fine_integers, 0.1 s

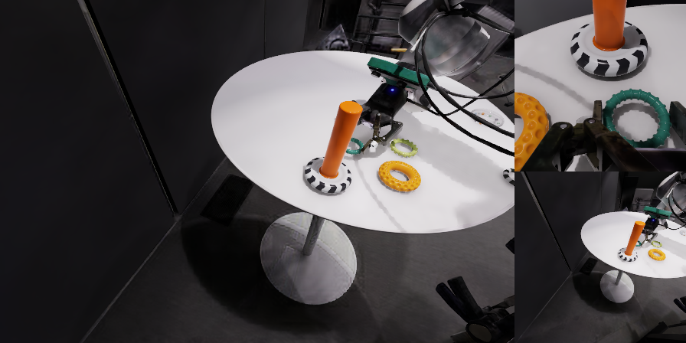R 629 104 29, -23 80 -55, 97 26 -2, 65. Camera 294 519 431, 62 -29 -73, -42 -91 0
62894,10429,2933,-13778,-17800,-7175,6535

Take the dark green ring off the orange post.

63204,10193,1693,-13952,-18014,-7247,2557
